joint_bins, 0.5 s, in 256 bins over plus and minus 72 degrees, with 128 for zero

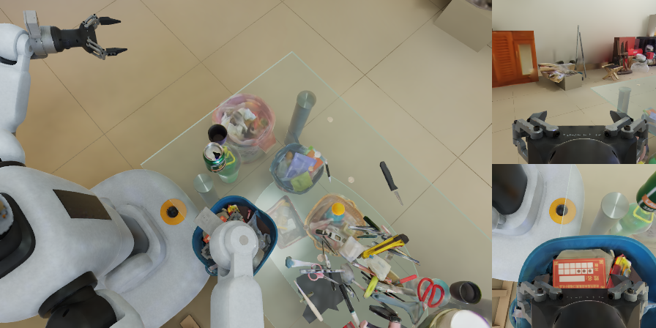R joints -130 -15 87 131 25 -38 -65, 277 -195 67, -5 22 -97, 98 19 -1, 98. L joints 86 -60 -86 -112 -25 35 63, 418 442 181, 89 -37 -26, -39 -92 0, 102. Camera 291 -295 1016, 18 22 -96, 77 -63 0

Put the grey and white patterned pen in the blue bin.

128 128 128 128 128 128 128 250 128 128 128 128 128 128 128 255
